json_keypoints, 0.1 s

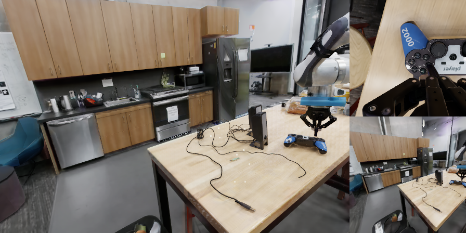R 308 -342 64, -8 8 -99, 97 26 -6, 0. Camera 62 553 422, 81 -51 -30, -55 -83 -9
{"arm": {"points": [317.6, -351.3, 183.7, 298.4, -344.1, 65.1, 317.7, -338.9, 63.9]}}

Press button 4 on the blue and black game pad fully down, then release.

{"arm": {"points": [314.2, -347.7, 172.3, 296.1, -340.7, 53.4, 315.2, -334.9, 52.5]}}
